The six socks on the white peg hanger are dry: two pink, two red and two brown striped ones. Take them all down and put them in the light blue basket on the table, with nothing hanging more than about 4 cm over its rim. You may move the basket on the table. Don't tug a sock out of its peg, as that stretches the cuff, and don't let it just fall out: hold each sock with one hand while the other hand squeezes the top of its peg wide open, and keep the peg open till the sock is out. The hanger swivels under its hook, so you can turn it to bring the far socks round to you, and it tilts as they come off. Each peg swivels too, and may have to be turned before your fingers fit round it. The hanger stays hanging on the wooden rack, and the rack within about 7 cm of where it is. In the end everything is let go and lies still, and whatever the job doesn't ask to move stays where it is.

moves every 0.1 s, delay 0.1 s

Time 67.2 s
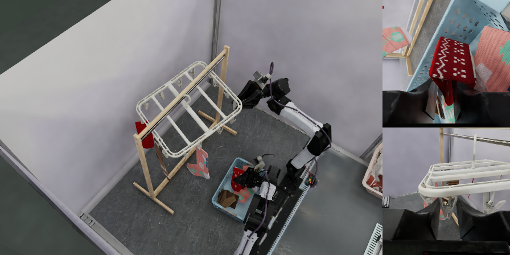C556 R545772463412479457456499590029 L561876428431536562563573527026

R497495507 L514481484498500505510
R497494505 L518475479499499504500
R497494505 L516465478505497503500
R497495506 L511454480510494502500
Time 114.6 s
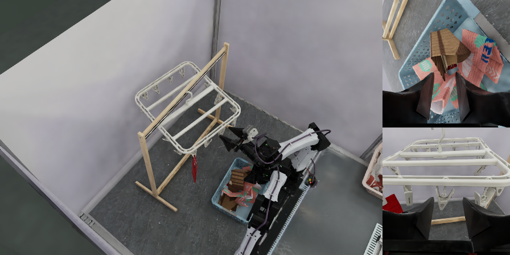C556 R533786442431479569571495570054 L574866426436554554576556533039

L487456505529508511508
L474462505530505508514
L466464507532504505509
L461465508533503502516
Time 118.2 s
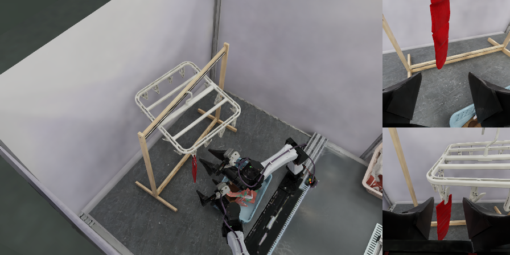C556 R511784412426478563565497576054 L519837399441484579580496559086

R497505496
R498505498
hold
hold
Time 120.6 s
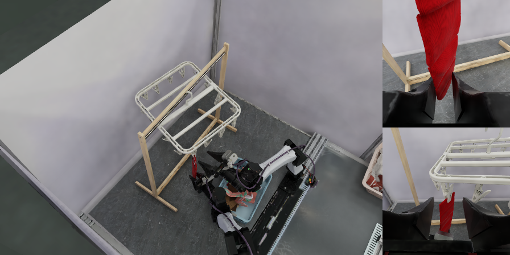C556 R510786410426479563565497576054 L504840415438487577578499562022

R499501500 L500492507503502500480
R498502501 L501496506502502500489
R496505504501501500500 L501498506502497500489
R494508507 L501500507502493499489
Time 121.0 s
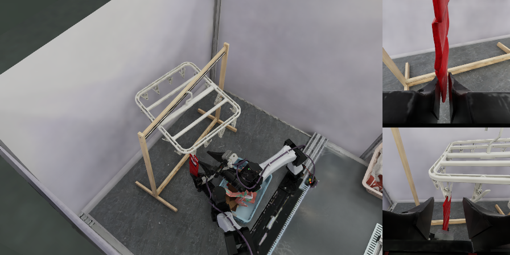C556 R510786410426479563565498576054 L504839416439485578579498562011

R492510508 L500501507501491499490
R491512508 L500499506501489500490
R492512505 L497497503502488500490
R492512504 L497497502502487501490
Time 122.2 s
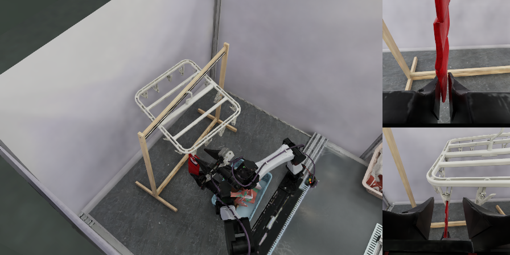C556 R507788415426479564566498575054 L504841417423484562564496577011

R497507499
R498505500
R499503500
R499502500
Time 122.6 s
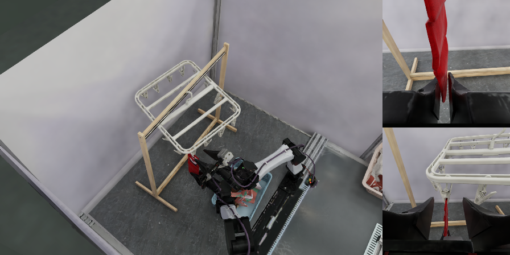C556 R507790415426479564566496575054 L504841418423484562563497578011

hold
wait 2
R492500502502504498500 L501501501499507500490
R485499503504508497500 L501501502499512500490
R485497504503508498500 L501501501499512500490
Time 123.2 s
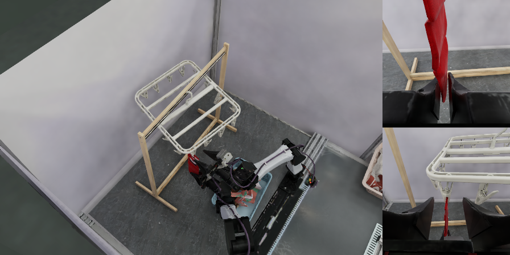C556 R505791414426479564566494575054 L504841418424484563564497577011

R490492509502508499500 L501502498499509500490
R499485514499506501500 L503503496499506499490
R504477515497505504500 L503504495499504499490
R504479515497504504500 L502505494499503498490
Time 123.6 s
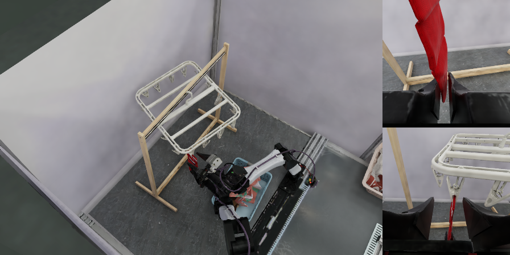C556 R499795415428479566569488572054 L504840420429483568569498572011

R502485512498503502500 L501505493499503498490
R500488510498503502500 L500504494
R499487509498502502500 L499502496
R498486509497501503500 L500501499
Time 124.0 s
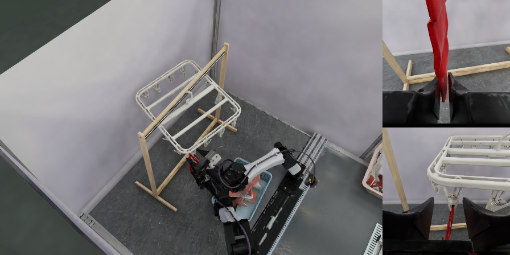C556 R498794418429479567570488570054 L504841418430484570571498570011

R499487507497501503500 L501502500
R501487504498500503500
R502486501498500504500
R502487500498500504500
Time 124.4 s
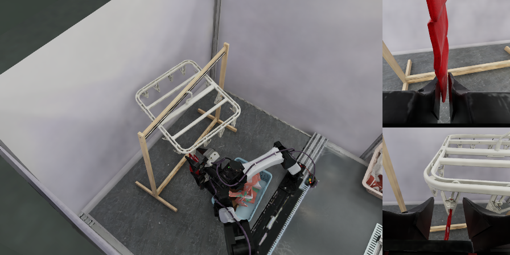C556 R497794420430480568571488569054 L504841418431485570571497570011

R502487500498500504500
R503486500498500504500
R503487500498500504500
R503491500
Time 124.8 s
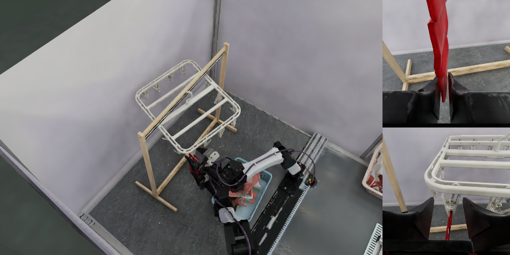C556 R497792420430479569571489569054 L504841418431485570571497570011

R502495500
R501498500
R501498501
R501498501
R501498501
R501498500
R501498500
R501498500
hold
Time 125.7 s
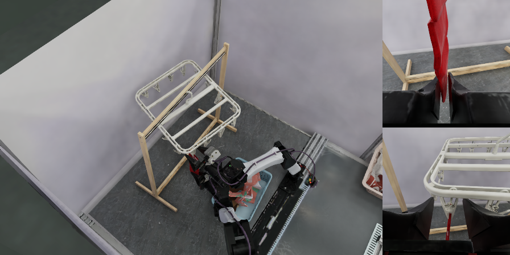C556 R497790420431478569572491569054 L504841418431485570571497570011

hold
hold
R501500500500500499460
R501500501500500499460
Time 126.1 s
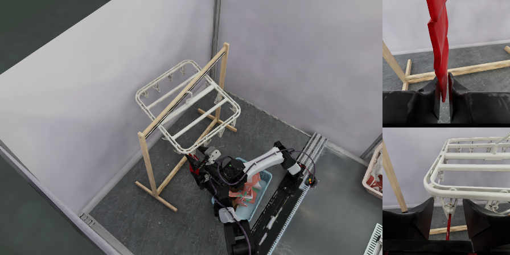C556 R497790420431478569572492569048 L504841418431485570571497570011

R501500501500500499460
R501500501500500499479
R501500500500500499479
R501500500500500499479
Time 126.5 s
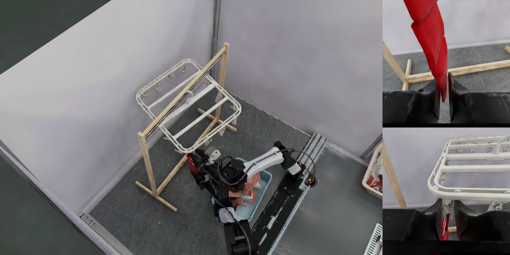C556 R497790420431478569571492569021 L504841418431485570571497570011

hold
hold
hold
hold
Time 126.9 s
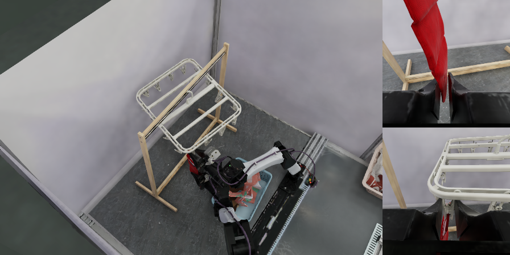C556 R497791421431479569571491569021 L504841418431485570571497570011

hold
R501499501
R502498501
R502498501
R501498501
R501498501
R501498501
R502498500
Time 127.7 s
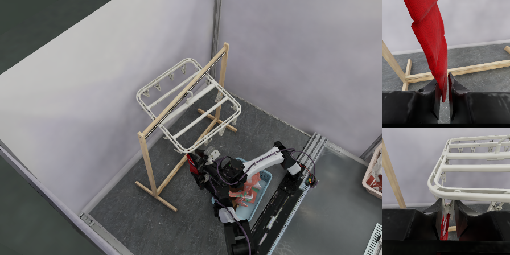C556 R497791421430479569571490569021 L504841418431485570571497570011

R501499501
R501499501
hold
R501499501
R501499500
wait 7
R501489497
R500479493
R500471490 L501500499
R497472487 L503500499499500500490
R490493485504500495490 L515500493496503501490
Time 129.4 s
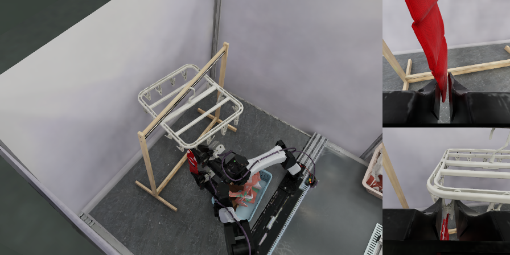C556 R500778421432477570572500570021 L504841418431485570571497570011

R482513484506501490490 L526500487493505501490
R478527485508501487490 L539501482489508502490
R479529486508500487490 L543502481487510503490
R482526487507499489490 L542508481483510504490
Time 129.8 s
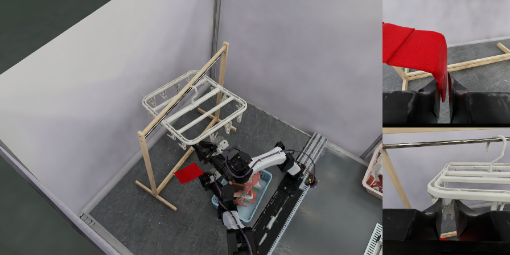C556 R501773420433477571573502569021 L513838415435485575576498565011

R485522489506499491490 L542517482480510505490
R485521489505499492490 L542523483478511505490
R486520489505499493490 L538526485478510506490
R487520490505499494490 L538527486477511507490
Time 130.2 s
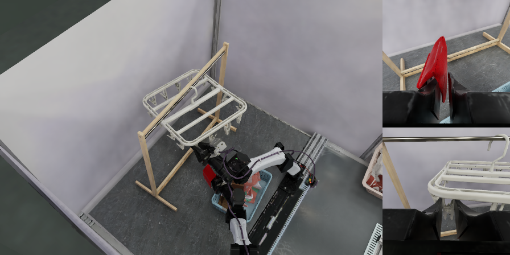C556 R500774419433478571573498569021 L527836412446491584584507554011

R489517491504499495490 L539527487477512508490
R494511493503499497490 L530524490480510508490
R497506495501499499514 L530520493480511509490
R499504497 L531516497480513510490
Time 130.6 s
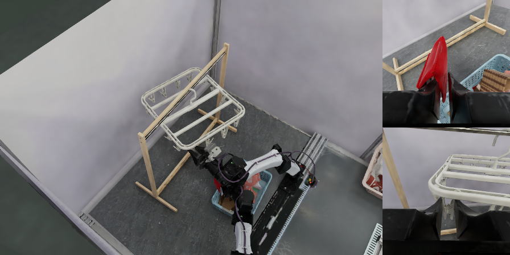C556 R497779417432479570573492568021 L539840410458503591589519541011

R499506498500499500514 L535516503480516511490
R499507499 L537514507482519511490
R503508497500499500520 L531525509483517513490
R507506495500499502520 L529538511483517515490
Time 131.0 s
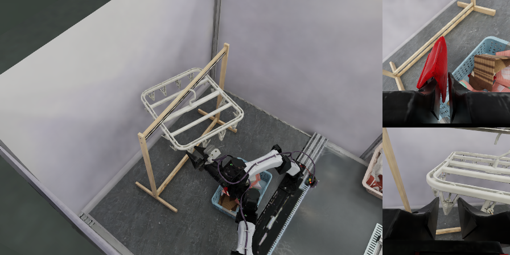C556 R496781416431479569572489569037 L548843410469514594592531525011

R519501489499499503514 L526542510483515519490
R532493486497498505500 L523537508485513521490
R546482495493494505500 L520531506488512523490
R557473507489491506500 L518529506490511524490
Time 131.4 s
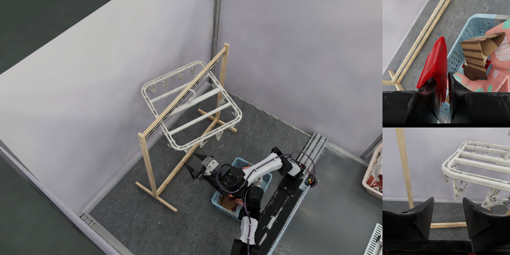C556 R497791408427481565568480571054 L556855413479526594587549506011

R562465525485487506500 L514530505490510524490
R559463534482484505500 L510532504491509524490
R541475527485485504500 L504525502493506520490
R533491521488483500500 L502521501495505517505
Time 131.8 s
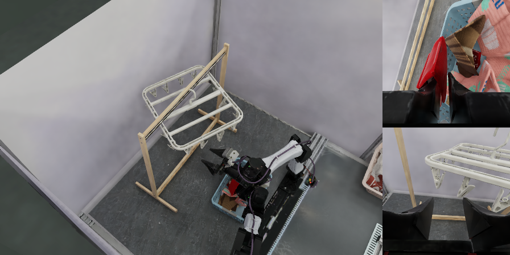C556 R515781412420486558559488580054 L562864415484533593575565490011

R526509518491481495500 L502518501496504515500
R518520513494483492500 L502515501497503512500
R525513519492485492500 L502513499497502509514
R531506523490487493500 L500513497497501507511
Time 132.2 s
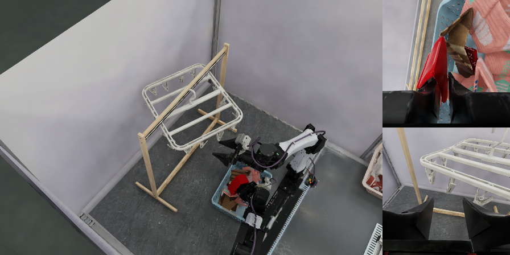C556 R523781417411493545546491589054 L563867416485533593566573485012

R534507526491489492500 L499514495496500505509
R537509530491491490500 L501517492494500505516
R537511531491492489500 L501515489494500504516
R536515531492493487500 L502515487493501504512
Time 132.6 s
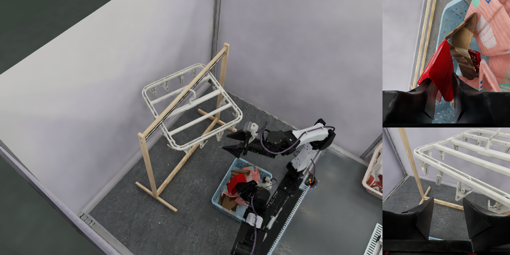C556 R533781425407503536535493593054 L563865417483529594564576488030

R528511524493495491500 L502520486491502503500
R530506523492495492500 L502516482491501503500
R533500524492495493500 L502510477491501502500
R538496530491495493500 L503505474492501502500
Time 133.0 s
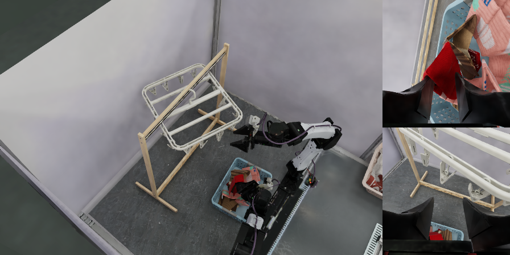C556 R541789432406519530528490595054 L564865415484530594563576487037

R534491525492497497500 L500503478493500502500
R535492523492496497500 L498497481496498500500
R535495522492495495500 L497494482497496499500
R537497526492494493500 L498489480499496497500
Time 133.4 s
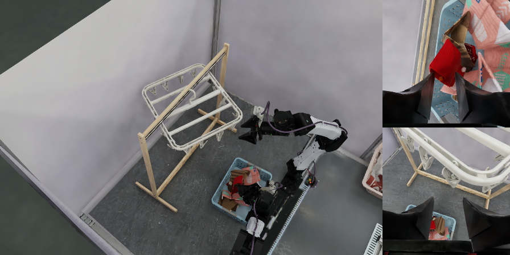C556 R550790441408530526525492597054 L566862411486532594563576484037

R531495521494495495500 L499491483499496497500
R521493506496494499500 L497483487502494494500
R511492495498494502500 L496480491503493492500
R505490495499496504500 L497479494503493492500
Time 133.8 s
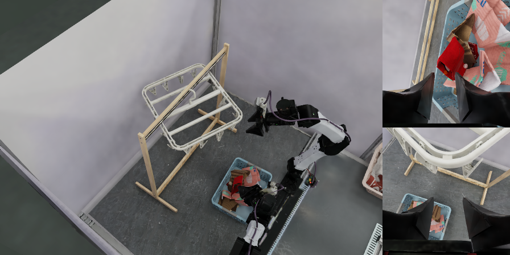C556 R558792449411540522522496597054 L566857407485530594567573487037

R503487500500499506500 L499474497504495493500
R502485502501501507500 L500475499503496495500
R502484503501502507500 L500478499501497497500
R502484503501502507500 L500481499500497498500
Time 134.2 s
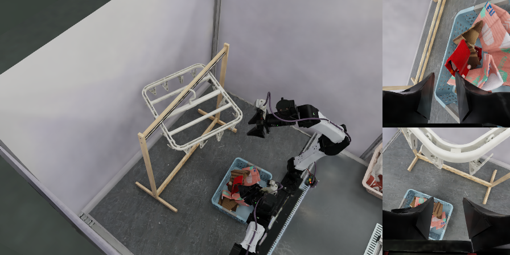C556 R559793447411542519519496598054 L566850406484527595572569493037

R500486504501502507500 L500484499500497498500
R498488503500501506500 L499487499500497498500
R497491502500501504500 L499488498500497498500
R497497502 L499487499500498498500
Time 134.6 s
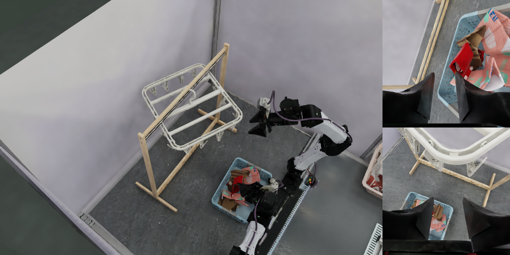C556 R560790447409537519519497598054 L566846406483526595573568494037

R498500501 L500485499500498498500
R498502501 L500486500
R498503501 L500490500
R498503501 L500494499
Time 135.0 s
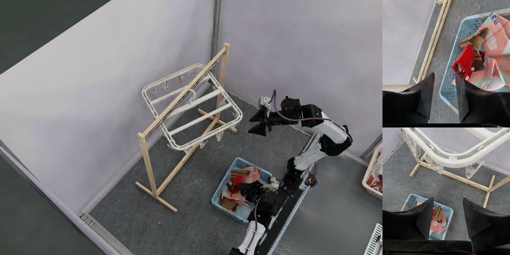C556 R559789447408535519519497598054 L566843406483526595574567495037

R499503501 L500496499
L500495499
L500495500
L500497500
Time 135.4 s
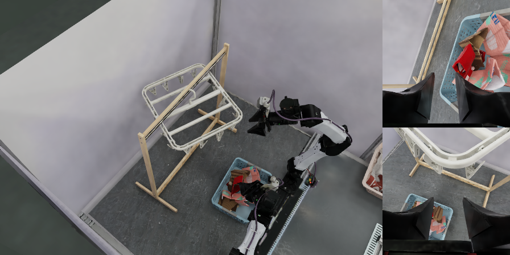C556 R559789447409536519520497598054 L566842406483527595574567495037

hold
hold
hold
hold
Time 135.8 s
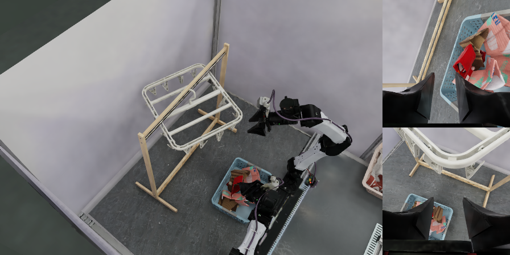C556 R559789447409536519520497598054 L566842406482527595574567495037

hold
hold
hold
hold
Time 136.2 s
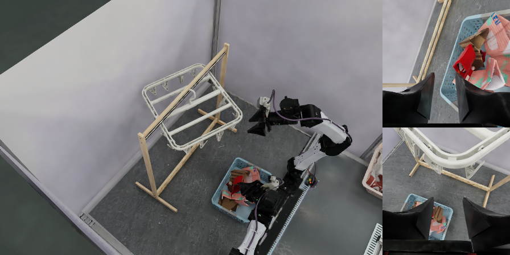C556 R559789447409536519520497598054 L566842406482527595574567495037

hold
hold
hold
hold
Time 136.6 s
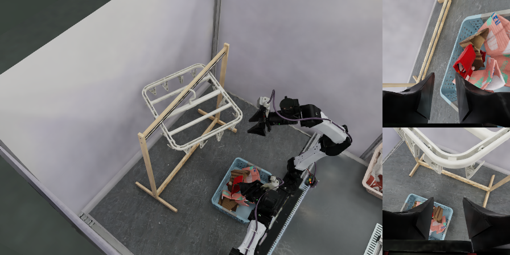C556 R559789447409536519520497598054 L566842406482527595574567495037

hold
hold
hold
hold
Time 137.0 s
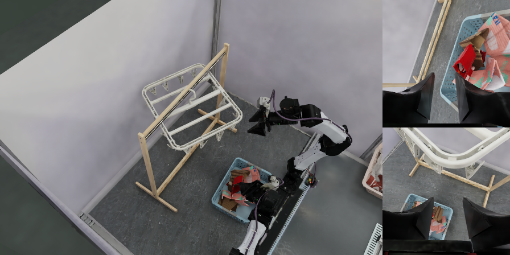C556 R559789447409536519520497598054 L566842406482527595574567495037

done
